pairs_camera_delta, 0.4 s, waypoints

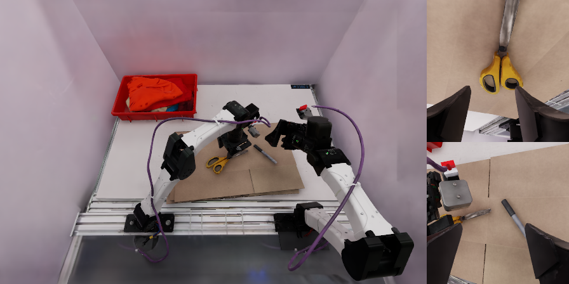R 252 -16 780, -36 -38 85, 91 7 41, 81. L 55 40 858, 1 49 87, 51 75 -43, 60. Camera 855, -2 -51 -86

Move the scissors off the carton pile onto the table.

L: position x=+1 y=+7 z=+0 rotation rx=-1.1 ry=+0.4 rz=+1.7 grip=-1
